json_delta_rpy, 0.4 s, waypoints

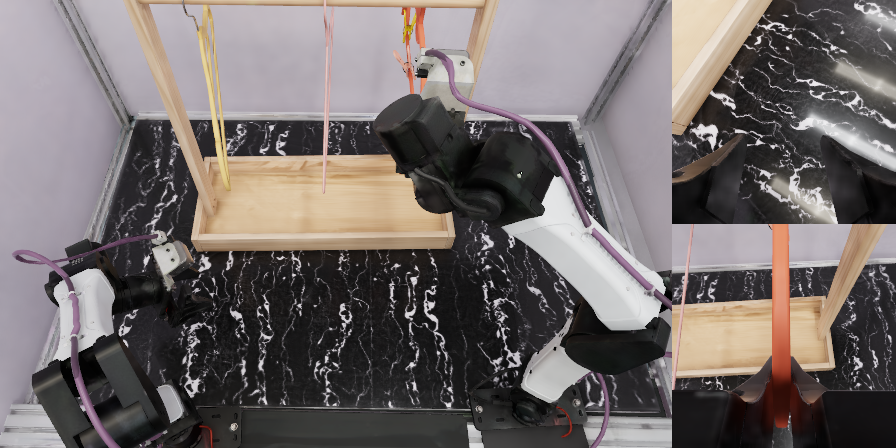R 289 -101 417, 93 -8 -37, -10 -99 -3, 9. L 225 270 118, 40 -79 -46, -90 -44 -2, 64. Camera -182 40 960, 53 -3 -85, -7 -100 -1

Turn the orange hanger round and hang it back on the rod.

{"right": {"position": {"x": 20.0, "y": 5.5, "z": 14.2}, "rotation": {"roll": 2.1, "pitch": -1.6, "yaw": -2.0}, "grip": 0.00}, "left": {"position": {"x": 0.0, "y": 0.1, "z": -0.5}, "rotation": {"roll": 0.2, "pitch": 0.4, "yaw": -0.4}, "grip": 0.75}}
